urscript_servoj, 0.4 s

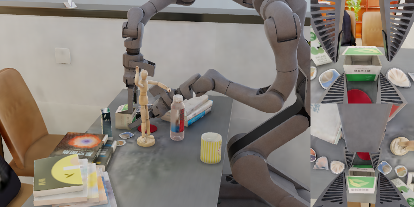R joints 51 -2 -132 -55 12 38 57, 552 -6 101, 3 -2 -100, 10 100 -1, 94. L joints 63 -4 28 -114 -5 47 24, 547 -5 25, 81 -11 -57, -13 -99 1, 88. Camera 363 1788 845, 5 -92 -38, -100 -5 0
servoj([0.8911, -0.0397, -2.3024, -0.9591, 0.2013, 0.6601, 0.9888]) # right
rq_move(56) # right
servoj([1.0914, -0.0708, 0.4901, -1.9829, -0.0786, 0.8149, 0.4274]) # left
rq_move(69) # left

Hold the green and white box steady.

servoj([0.8957, -0.0480, -2.3019, -0.9731, 0.2046, 0.6496, 0.9837]) # right
rq_move(81) # right
servoj([1.0914, -0.0708, 0.4900, -1.9830, -0.0786, 0.8149, 0.4286]) # left
rq_move(75) # left
